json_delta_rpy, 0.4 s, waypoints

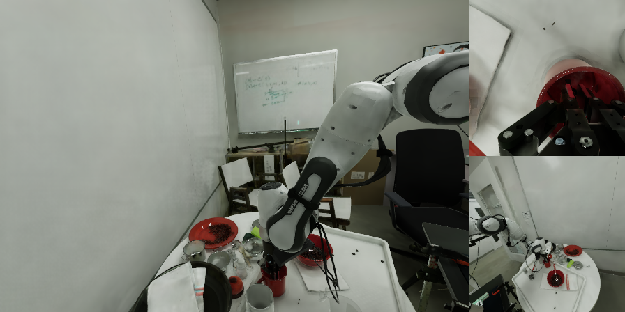R 615 66 59, -1 0 -100, 46 89 -1, 7. Camera 394 566 632, 56 -79 -24, -82 -56 -8

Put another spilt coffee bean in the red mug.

{"arm": {"position": {"x": 0.6, "y": -1.0, "z": -0.2}, "rotation": {"roll": 0.1, "pitch": -0.2, "yaw": 0.0}, "grip": 0.00}}
